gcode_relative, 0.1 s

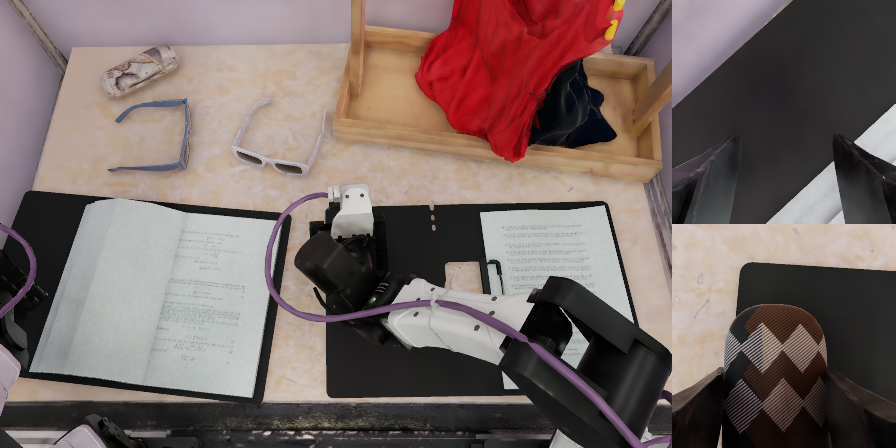R 323 -12 54, 83 8 -56, 8 -100 -1, 59. L 238 519 63, 60 53 -60, 66 -75 0, 59. Camera 3 -17 841, 41 3 -91, 1 -100 -3

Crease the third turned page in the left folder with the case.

T1 G91 G1 X0.2 Y0.0 Z-2.7 A0.0 B0.0 C0.0 S20.1
T2 G91 G1 X0.0 Y0.0 Z0.0 A0.0 B0.0 C0.0 S60.0
